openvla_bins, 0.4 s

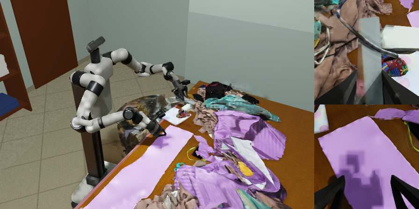R 30 157 1730, 67 37 64, 45 49 -75, 63. L 188 -41 1982, 46 89 -2, -74 38 -56, 30. Camera 1207, 0 -83 -56

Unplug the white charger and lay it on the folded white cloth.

122 142 117 128 131 131 181 115 155 91 128 141 137 0
